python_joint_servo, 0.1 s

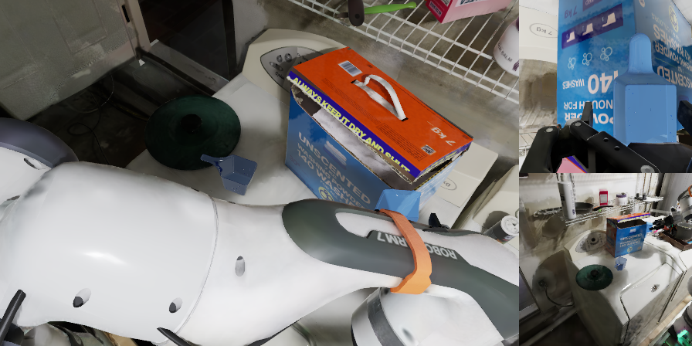R joints -33 16 -17 -109 72 104 -122, 571 -314 210, 70 56 -45, -62 78 0, 88. Camera 195 -335 801, 39 36 -85, 68 -73 0
arm.servo_j([-0.576, 0.278, -0.292, -1.903, 1.263, 1.820, -2.130])
arm.gripper.move(0.088)

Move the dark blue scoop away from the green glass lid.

arm.servo_j([-0.589, 0.262, -0.303, -1.911, 1.243, 1.797, -2.129])
